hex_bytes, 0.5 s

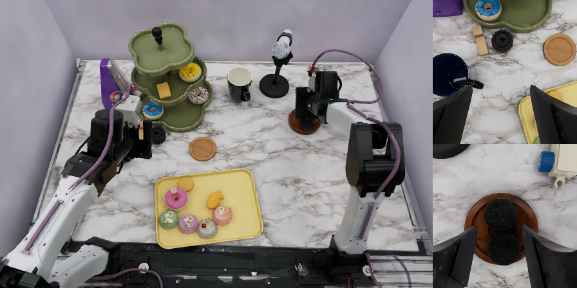R 306 903 665, -2 73 69, 100 0 3, 58. L -216 766 470, 14 57 81, 99 0 -16, 74. Camera 955, 0 86 51, 100 0 0

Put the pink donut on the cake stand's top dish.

8A37B15C38077ED7F52105A6A5379E7B177C84402B
